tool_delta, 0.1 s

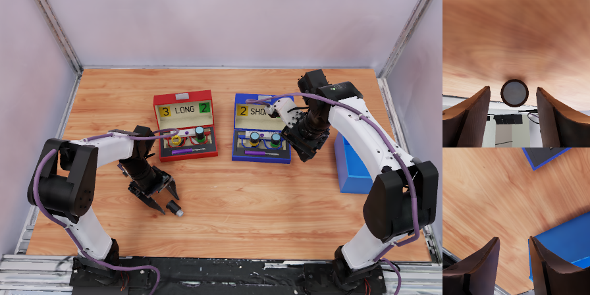R 213 787 473, -20 97 15, 59 -1 81, 35. L -174 922 386, 30 93 -21, 65 -3 76, 50. Camera 942, -2 85 53, 100 2 0

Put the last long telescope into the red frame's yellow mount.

R500500500500500500499 L499501505502500500499
